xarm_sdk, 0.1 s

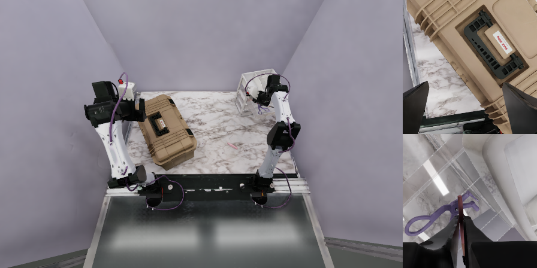R 488 -367 188, 49 13 -86, 84 -35 42, 5. L 269 339 371, 70 -12 -71, -17 -99 0, 86. Camera -173 42 953, 49 -2 -87, -2 -100 1
right.set_servo_cartesian([488.4, -367.5, 188.1, 154.1, -16.1, 75.2])
right.set_gripper_position(50)
left.set_servo_cartesian([268.6, 338.8, 371.5, -179.8, -45.0, -9.8])
left.set_gripper_position(844)

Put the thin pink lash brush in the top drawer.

right.set_servo_cartesian([489.6, -361.3, 195.7, 150.9, -17.3, 78.1])
right.set_gripper_position(0)
left.set_servo_cartesian([268.5, 338.7, 371.3, -179.9, -44.9, -9.7])
left.set_gripper_position(850)
